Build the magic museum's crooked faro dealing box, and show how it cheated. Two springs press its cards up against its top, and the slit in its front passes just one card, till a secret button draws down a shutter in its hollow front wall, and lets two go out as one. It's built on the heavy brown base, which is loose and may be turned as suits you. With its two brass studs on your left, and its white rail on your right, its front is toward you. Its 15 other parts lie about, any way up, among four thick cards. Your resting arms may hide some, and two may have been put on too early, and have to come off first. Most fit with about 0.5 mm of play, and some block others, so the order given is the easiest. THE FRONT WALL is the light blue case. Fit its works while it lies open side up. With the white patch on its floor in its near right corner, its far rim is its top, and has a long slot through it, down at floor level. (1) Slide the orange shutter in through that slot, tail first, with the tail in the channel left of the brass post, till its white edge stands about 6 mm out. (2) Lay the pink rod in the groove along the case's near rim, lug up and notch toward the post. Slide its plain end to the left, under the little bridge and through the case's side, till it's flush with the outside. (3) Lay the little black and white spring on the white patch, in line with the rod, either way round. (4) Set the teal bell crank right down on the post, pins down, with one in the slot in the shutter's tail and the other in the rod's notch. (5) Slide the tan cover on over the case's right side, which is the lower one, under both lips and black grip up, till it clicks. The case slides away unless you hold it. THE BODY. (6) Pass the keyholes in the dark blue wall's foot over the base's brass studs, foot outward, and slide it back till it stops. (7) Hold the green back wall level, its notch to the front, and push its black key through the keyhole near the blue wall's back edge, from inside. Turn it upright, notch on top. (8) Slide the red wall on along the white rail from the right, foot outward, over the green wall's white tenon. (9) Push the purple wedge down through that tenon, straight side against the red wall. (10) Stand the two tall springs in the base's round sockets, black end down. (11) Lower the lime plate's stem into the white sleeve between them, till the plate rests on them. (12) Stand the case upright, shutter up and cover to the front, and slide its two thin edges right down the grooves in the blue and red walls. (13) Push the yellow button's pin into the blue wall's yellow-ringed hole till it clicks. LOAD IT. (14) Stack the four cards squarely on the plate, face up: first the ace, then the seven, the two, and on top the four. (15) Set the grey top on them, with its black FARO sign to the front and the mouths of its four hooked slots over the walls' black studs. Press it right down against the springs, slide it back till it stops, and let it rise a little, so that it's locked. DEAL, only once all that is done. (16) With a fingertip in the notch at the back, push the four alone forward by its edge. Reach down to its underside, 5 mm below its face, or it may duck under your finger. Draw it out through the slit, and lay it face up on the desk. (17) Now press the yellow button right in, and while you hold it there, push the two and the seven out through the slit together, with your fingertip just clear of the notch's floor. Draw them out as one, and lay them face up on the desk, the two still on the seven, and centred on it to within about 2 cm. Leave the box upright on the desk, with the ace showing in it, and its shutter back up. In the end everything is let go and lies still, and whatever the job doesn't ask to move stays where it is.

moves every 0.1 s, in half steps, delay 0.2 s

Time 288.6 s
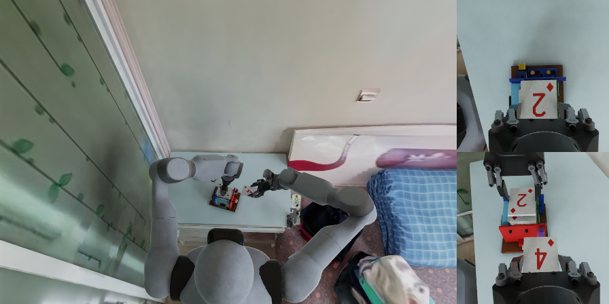C555 R520819400442580516527501596060e610705332 L486820402487599503528501596059e437689360

R502494508
R502494508
R501494506
R501494504
R500496502
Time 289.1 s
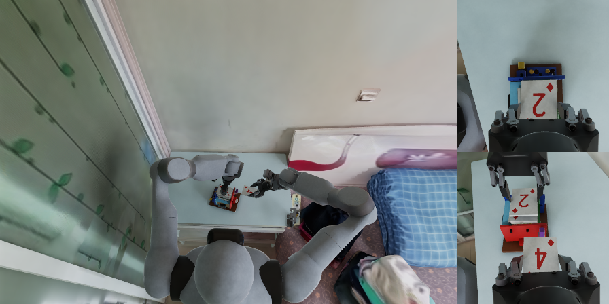C555 R521818400442580516527500596060e610705332 L486820402487599503528501596059e438689360

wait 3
L500504500
L500508498
L500512500502500501490
L500512500
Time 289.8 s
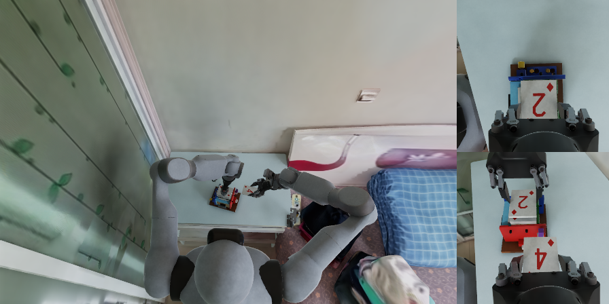C555 R521818401442580516527500596060e610705332 L486821402487599503528501596059e438689360

L500512498
L498512499e489520507
L498510500e489520507
L500508498
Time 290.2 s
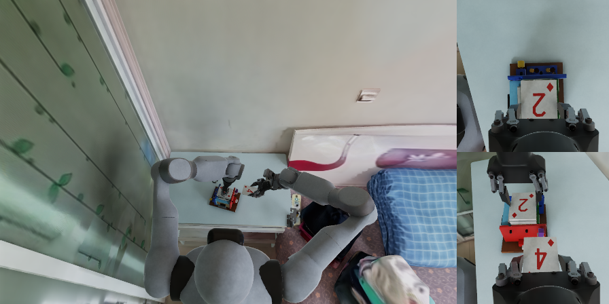C555 R521818401442580516527500596060e610705332 L486823402486599504529500596059e438691361

hold
hold
hold
hold
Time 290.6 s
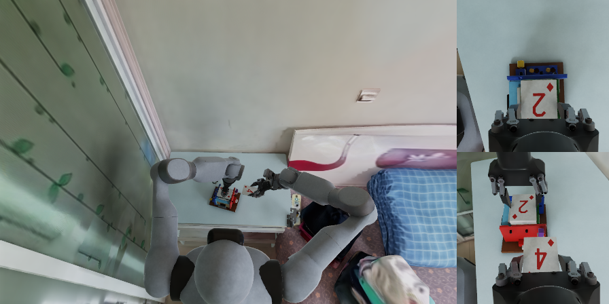C555 R521818401442580516527500596060e610705332 L486824402487599504529500596059e437693361

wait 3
L500502500500498500514
L500502500500498500510
L502500500500500500507
hold
hold
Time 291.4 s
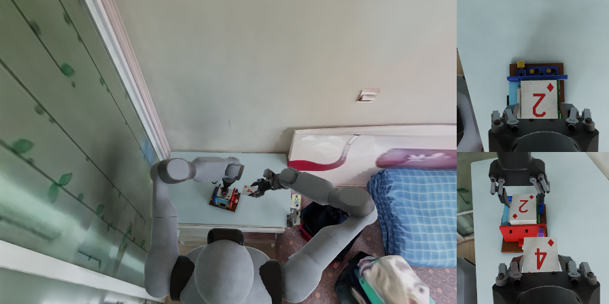C555 R521818401442580516527500596060e610705332 L486824402487599504528500596068e437692361

hold
L502482500
L502464500
R476502502 L492456477506492501500
R451502501 L481460453513486501500
R450504498 L484472448510490500500
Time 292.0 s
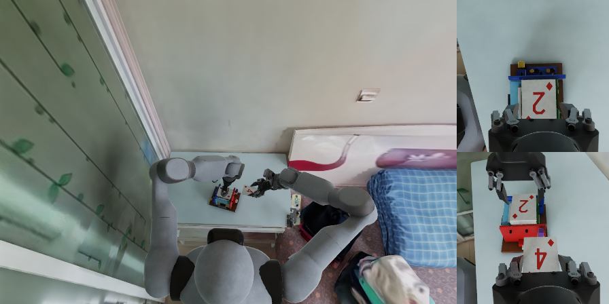C555 R520818401442580517527499596060e609705333 L486818402486599506525498597068e434689360

R450506496 L475486448509492496460
R442506499 L460494446512490491460e463446468
R429504496 L444496437513488493460e458444461
R454504497 L457498457508492498469
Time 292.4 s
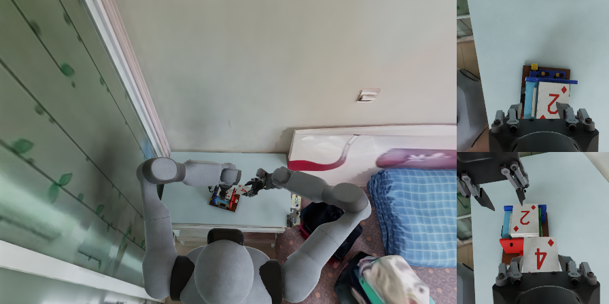C555 R509818402442580517527499596060e605705338 L481815392490599514516488598038e425683356

R456506496 L453512468504498491480
R445506501e477518524 L445522476506498482492e437484470
R430504498500498502490e468520530 L429530468504496481500e437478462
R456504498 L451516477502498489500
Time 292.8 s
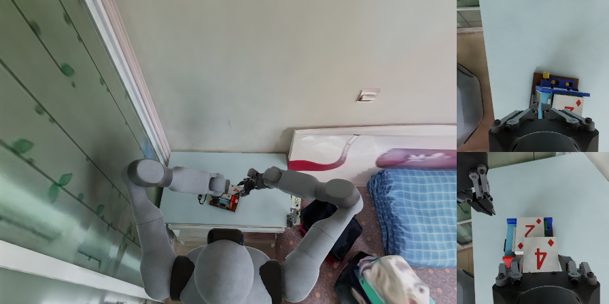C555 R498818401442580516527499596060e600707342 L472816386498598520510481598004e416678350

R467506498 L458530498494502491500
R461506501 L466544521490510486500e482516502
R448504498 L447558527486506485500e477528508
R469504499 L459536518492502494500
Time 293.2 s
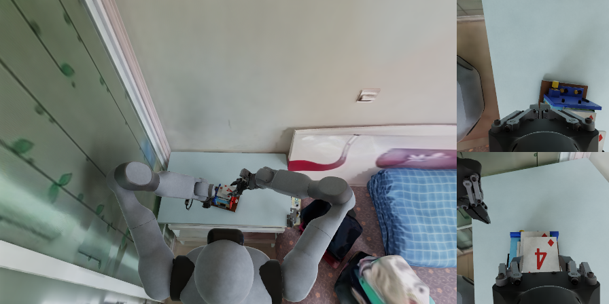C555 R489819402441579517526499596060e595709346 L465822385510598517512482598004e408677347

R489504498 L472536529488502495500
R500504502 L488542536483510488500
R500504500 L477546549485508489500
L482530529490504494500
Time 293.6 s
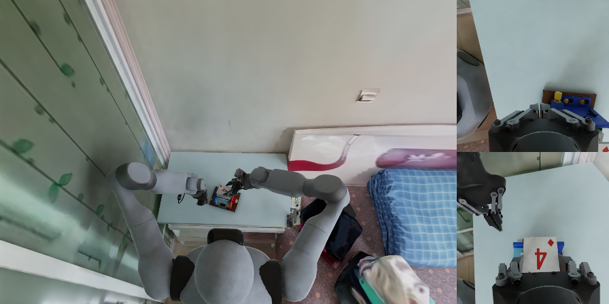C555 R485819402441579517526499596060e593709348 L460831391520598504517492598004e406684350

L486522526491504490500
L491522523490506484500
L486524528492504485500
L493516520493504489500
